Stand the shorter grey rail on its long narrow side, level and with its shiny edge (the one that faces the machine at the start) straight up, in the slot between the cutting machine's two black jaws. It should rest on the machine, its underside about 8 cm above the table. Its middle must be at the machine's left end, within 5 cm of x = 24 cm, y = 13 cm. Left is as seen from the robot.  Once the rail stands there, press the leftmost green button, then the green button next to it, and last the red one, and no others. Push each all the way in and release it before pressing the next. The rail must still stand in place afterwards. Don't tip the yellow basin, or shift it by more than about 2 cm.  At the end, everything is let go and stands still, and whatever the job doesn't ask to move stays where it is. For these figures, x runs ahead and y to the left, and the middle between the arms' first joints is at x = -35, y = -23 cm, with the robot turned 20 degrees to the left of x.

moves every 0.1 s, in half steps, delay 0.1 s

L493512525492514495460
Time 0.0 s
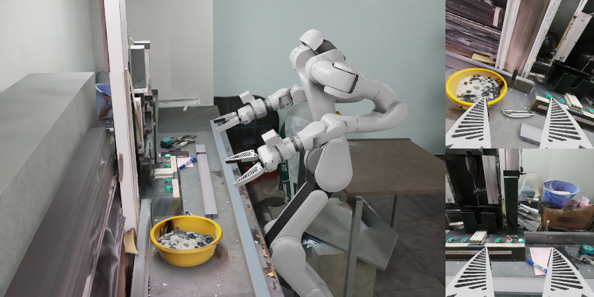C520 R486662762408539492490497599119e651619758 L504666633408538489477471593119e662619662

L485524551487528491460
L479528562483536488476e485544392
L477526564483536488500e472550386
L479526566481536488500
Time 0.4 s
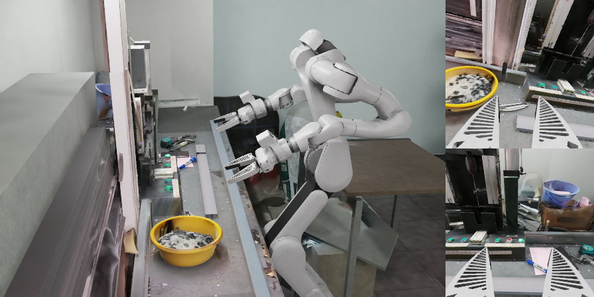C520 R486662762408539492490497599119e651619758 L501672643411545504495481598075e659626649

L479524562481536488500
L477524562481536488500
L478524560481536488500
L477524562483536488500
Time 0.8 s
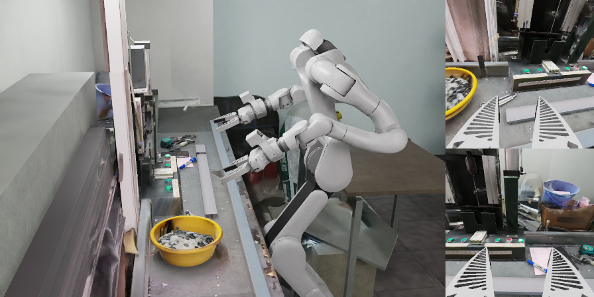C520 R486662762408539492490497599119e651619758 L498677654417553517515491598075e648635633

L478524560483536490500
L476526560481536490500
L478526558481536488500e358528415
L476524554481536488500
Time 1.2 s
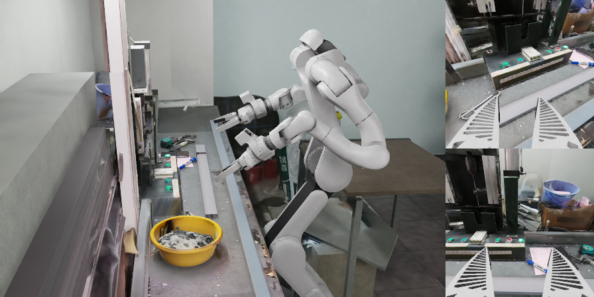C520 R486662762408539492490497599119e651619758 L495683667429563531539499592075e627643616

L473524547479534490500
L471526543477532490500
L471532545473536487500e292408393
L466534541471540487500e275398418
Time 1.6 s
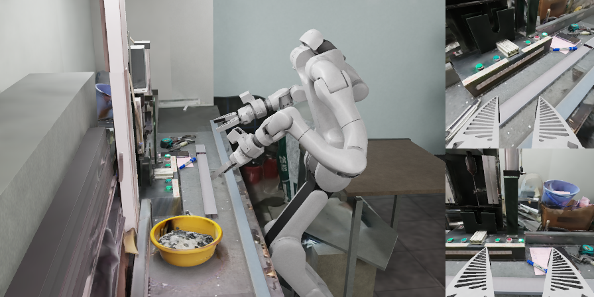C520 R486662762408539492490497599119e651619758 L494690684444572542562502579075e595637598

L451526529469538489500e278396450
L437514521473534493500e300404485
L435506529476534495500e320412511
L436500537478534498500
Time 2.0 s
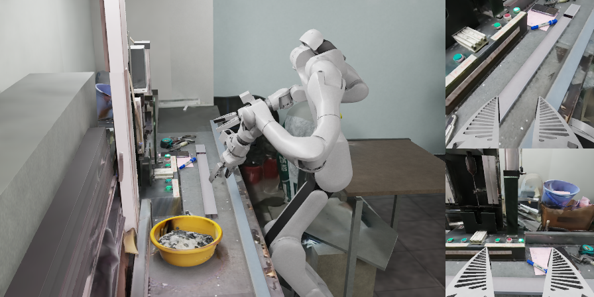C520 R486662762408539492490497599119e651619758 L492698692463583542579505561075e563624592

L437496546482532498500
L450502553485532494500
L454504555485532494500
L460504556485530494500e393412579
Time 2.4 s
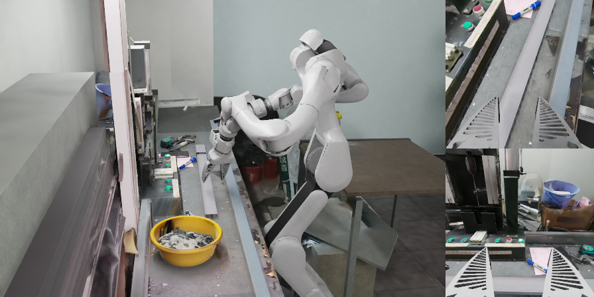C520 R486662762408539492490497599119e651619758 L486703701479590537592505540075e536610602

L464500553488526495500e411410577
L457488544492522499500
L469488527496512502500
L483494524496510500500
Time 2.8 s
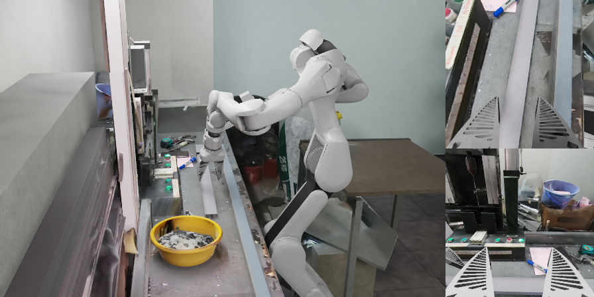C520 R486662762408539492490497599119e651619758 L481705710489594532597503522075e520596617

L492506521496510498500e471454543
L490504523496510498500e473450543
L478492522498508502500
L486496519498508500500
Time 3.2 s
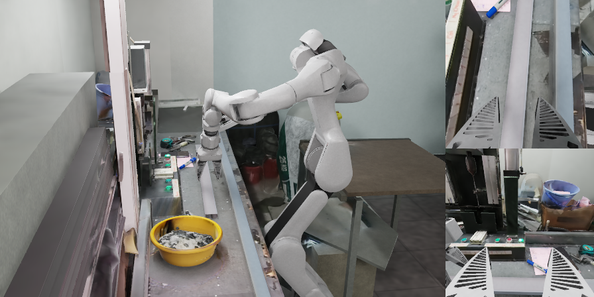C520 R486662762408539492490497599119e651619758 L480707713493595530599502516076e515590624

L493502513498508498500
L493502513498506500500
L493502513498506500500e489472531
L497504512496506498500e488468535
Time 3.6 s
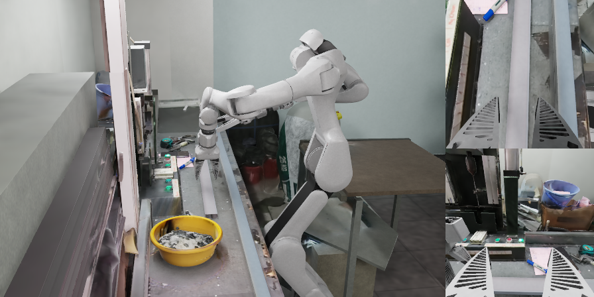C520 R486662762408539492490497599119e651619758 L480708715496596528599501512076e514587628

L489492513
L495494510
hold
hold
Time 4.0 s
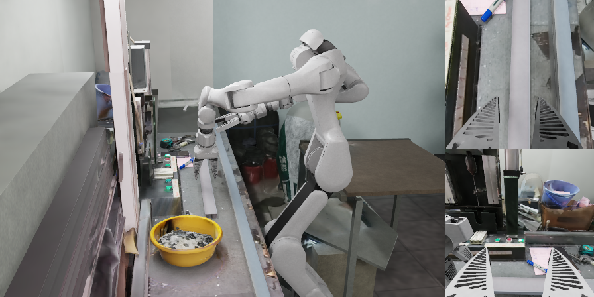C520 R486662762408539492490497599119e651619758 L478707716497596527599501510076e512584632

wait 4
L502516500
L502528498
L500532498
L498526500
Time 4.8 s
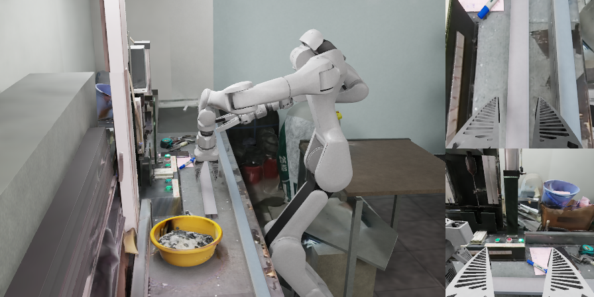C520 R486662762408539492490497599119e651619758 L479711716498596527599500510076e512585633

L498518502
L498514500
L496514500
L496514500
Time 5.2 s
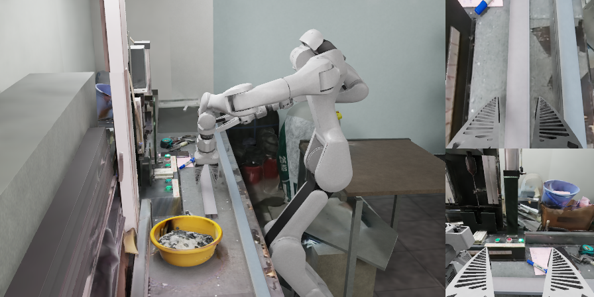C520 R486662762408539492490497599119e651619758 L479714716498596527599500510076e512587633

L498514500
L500514500
L498514500
L496508500
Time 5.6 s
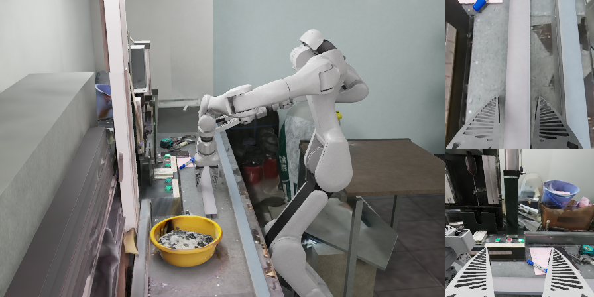C520 R486662762408539492490497599119e651619758 L479717717498596527599500510076e512589634

L498504500
hold
hold
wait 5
L500500500500500500460
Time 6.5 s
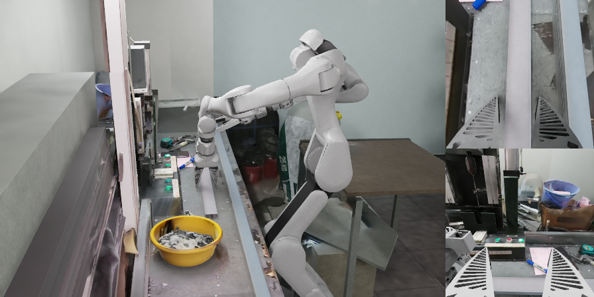C520 R486662762408539492490497599119e651619758 L479717716497596527599500510076e512589634

L500500500500500500460
L500500500500500500460
L500500498500500500460
L500500498500500500460
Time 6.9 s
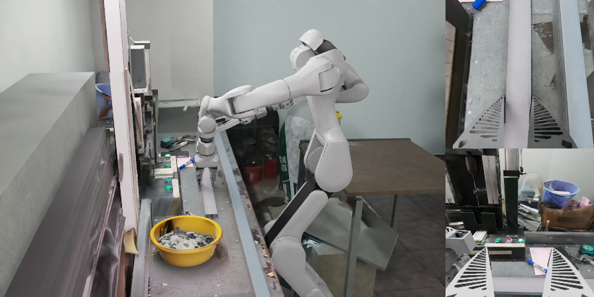C520 R486662762408539492490497599119e651619758 L479717717497596527599500510051e512589634

L498500500500500500460
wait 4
L500462498499500506490
L500422498499500510490
L497392494498500518490
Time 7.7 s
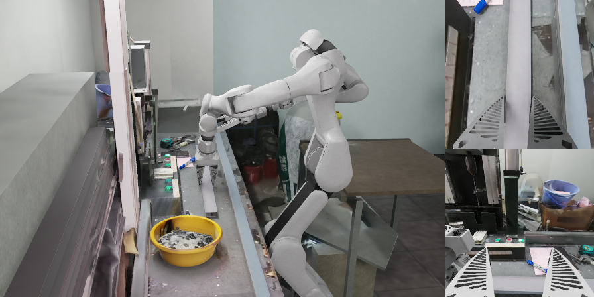C520 R486662762408539492490497599119e651619758 L479713717495596528599502510051e513588632

L494384485495500526490
L485394466495500532490
L475406451494500536490e517464450
L466440440495500532490e519464450
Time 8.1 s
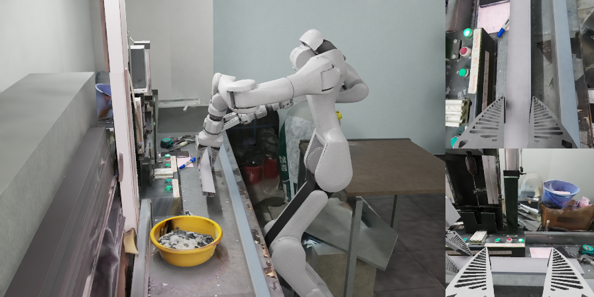C520 R486662762408539492490497599119e651619758 L476689713474593526597524510051e515581622

L452460437495500530490
L456474441497498528490
L458484443497500526490
L458494437495500524490e522472462
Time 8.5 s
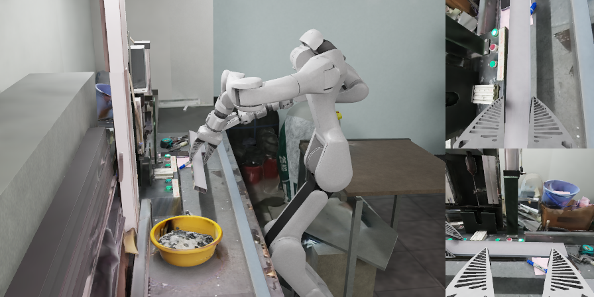C520 R486662762408539492490497599119e651619758 L467683702456587523590543509051e519577614

L456492439497500526490e524468464
L461478468500498518490
L465482466500498518490
L459488453500500522490
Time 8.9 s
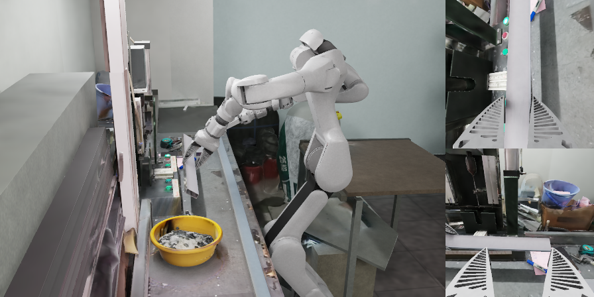C520 R486662762408539492490497599119e651619758 L461682693446581521584554508051e523574608

L454492439499500526490e528490465
L472492463500500516490e516482482
L465480466500500518490
L455480455499500524490
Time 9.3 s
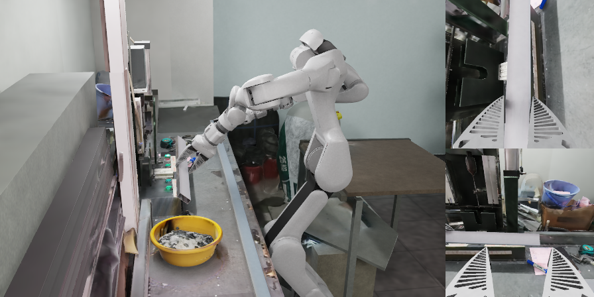C520 R486662762408539492490497599119e651619758 L454682684435573521576565507051e527574603

L456488439497498526490
L472490465500498516490
L478492461500500516490
L471492447497500524490
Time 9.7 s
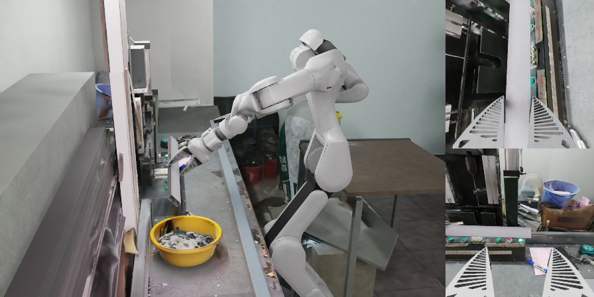C520 R486662762408539492490497599119e651619758 L447680675425563520565576506051e531576598

L469490436497498526490
L471488435499498526490
L476492427499498526490
L479492429499498526490
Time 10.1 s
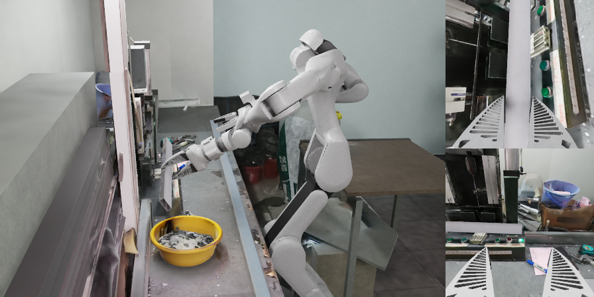C520 R486662762408539492490497599119e651619758 L441678661414547519548587504051e538580592

L486494428499498526490e546536469
L490494425497498526490e547538471
L498504421498498522490
L500502422497498524490
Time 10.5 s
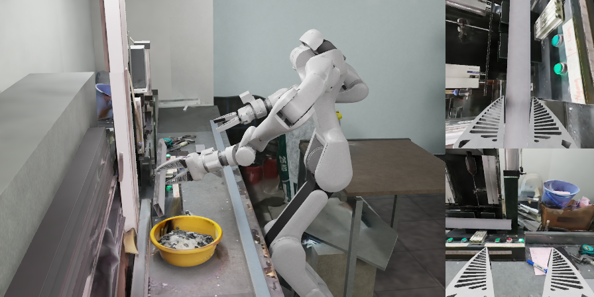C520 R486662762408539492490497599119e651619758 L438677648407530519531595502051e545586587

L498496421497498526490
L500500422497498526490
L502502422498500522490
L506504422498500518490
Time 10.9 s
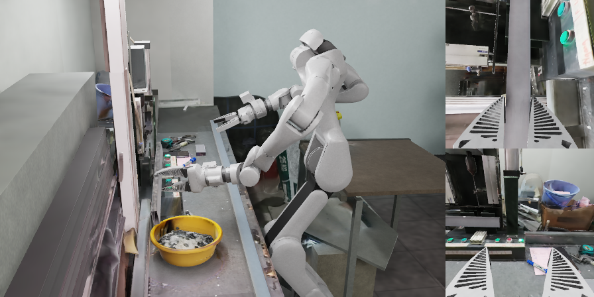C520 R486662762408539492490497599119e651619758 L437675635403515518515599501051e549591585

L506498422498498518490e531530489
L504500448499498512490e527526491
L514514443499498506490
L511506433499500506490
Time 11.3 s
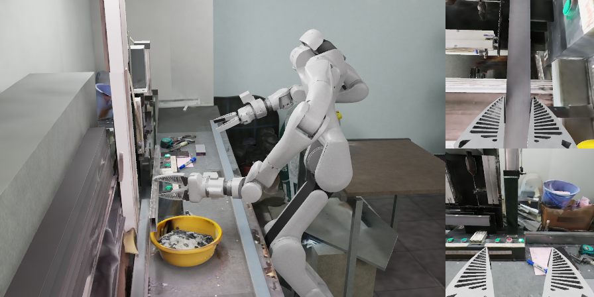C520 R486662762408539492490497599119e651619758 L438675621402505518505600500051e554596584

L504492422499500510490
L504492446499500506490
L506494448e525504491
L505492436e531502489
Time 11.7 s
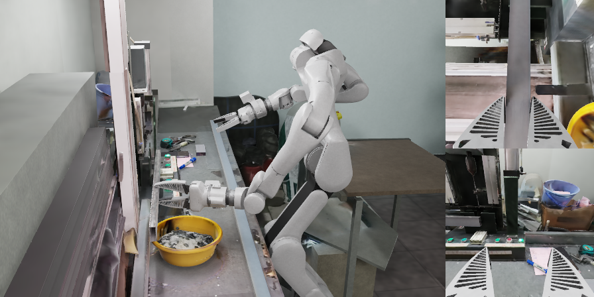C520 R486662762408539492490497599119e651619758 L439674611402500518500600499051e557596583

L515506417
L512506443
L506494446
L505490436
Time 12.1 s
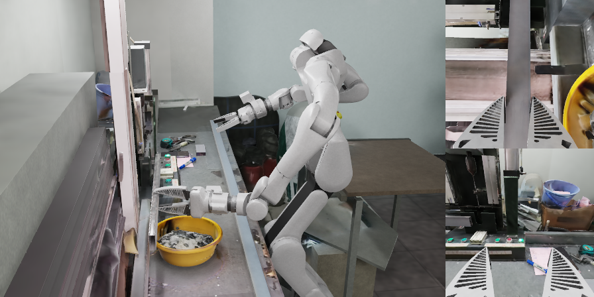C520 R486662762408539492490497599119e651619758 L441675598402501518501600499051e561596581

L506490420
L504490446
L499490452500498504490e510510499
L495490449e506512501
